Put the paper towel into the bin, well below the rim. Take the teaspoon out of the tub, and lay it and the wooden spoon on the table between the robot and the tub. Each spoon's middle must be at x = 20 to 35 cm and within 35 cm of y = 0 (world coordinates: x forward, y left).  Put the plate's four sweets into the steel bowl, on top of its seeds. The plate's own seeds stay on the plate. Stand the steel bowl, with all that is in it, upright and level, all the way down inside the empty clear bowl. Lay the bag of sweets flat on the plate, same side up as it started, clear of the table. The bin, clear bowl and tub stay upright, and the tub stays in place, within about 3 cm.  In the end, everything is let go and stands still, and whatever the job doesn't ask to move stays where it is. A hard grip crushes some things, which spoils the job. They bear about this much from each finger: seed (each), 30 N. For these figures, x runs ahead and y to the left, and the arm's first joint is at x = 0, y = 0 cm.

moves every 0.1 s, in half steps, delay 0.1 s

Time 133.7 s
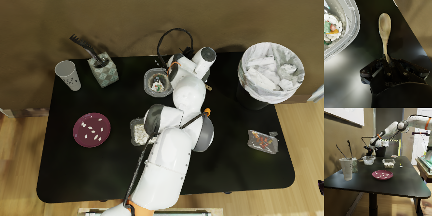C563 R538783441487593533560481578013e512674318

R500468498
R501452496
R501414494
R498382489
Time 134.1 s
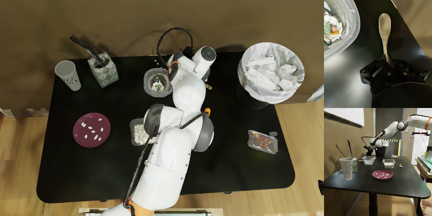C563 R539782442487593534560480577013e512672318

R485364468
R472360442493500503490
R454370412491500502490
R443382389491502504490
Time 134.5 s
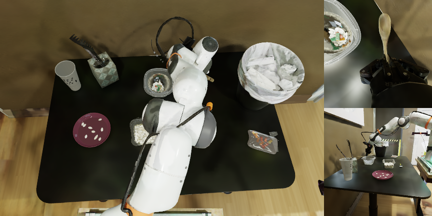C563 R538765444487592536559478578013e512660316

R436390373491502502490
R451422391493504503490
R452422387495506503490
R467444411497508503490
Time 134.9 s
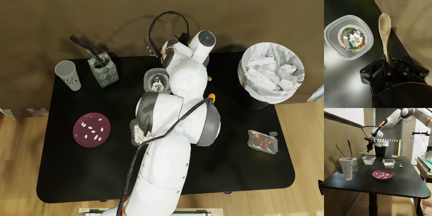C563 R530752435487593534557479580013e509641311

R479460430497508503490
R489474446497508503490
R497482460499508504490
R499484469500508502490
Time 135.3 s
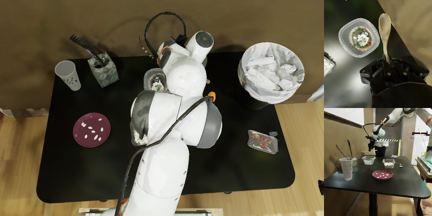C563 R527748428486594532557481580013e508632307

R500484473502508502490
R499484475500506502490
R497490477
R498498483
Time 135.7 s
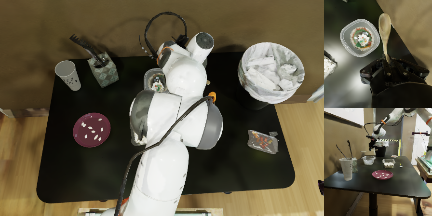C563 R527746426487593534559480578013e507630305

R498504491
R498508500
R499506504
R501504506
